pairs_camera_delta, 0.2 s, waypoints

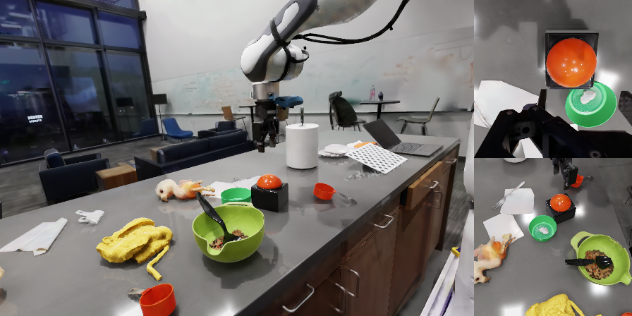R 105 -30 821, 6 96 26, -56 25 -79, 80. Camera 397, -8 -96 -25

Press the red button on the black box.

position x=+2 y=-9 z=-6 rotation rx=-0.6 ry=+0.9 rz=-1.1 grip=+8
